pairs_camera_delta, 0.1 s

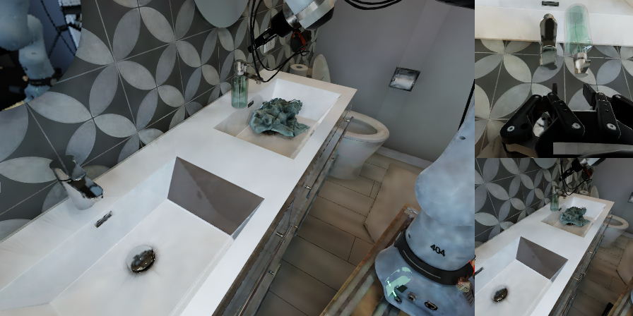R 62 -411 916, -65 25 72, -51 57 -65, 50. Camera 647, 0 -76 -65

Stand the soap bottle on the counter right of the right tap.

position x=+3 y=+17 z=-20 rotation rx=-1.5 ry=+0.4 rz=-2.2 grip=+25
